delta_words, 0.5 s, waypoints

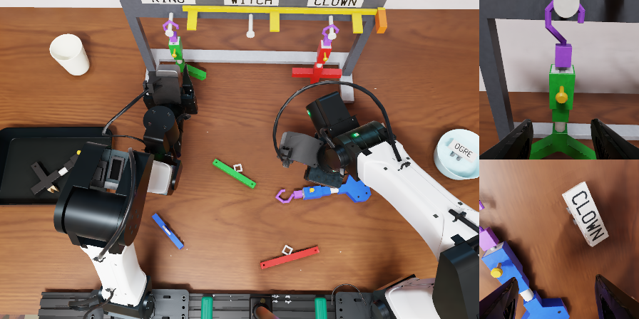R 164 802 280, -8 97 23, 27 -20 94, 54. L -139 740 468, 3 3 100, 100 -3 -2, 44. Camera 892, 0 94 34, 100 0 0

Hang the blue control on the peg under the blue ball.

R left 13 down 18 near 45 tipnear 14 ccw 22 tipright 17 open 3 L tipaway 0 open 1
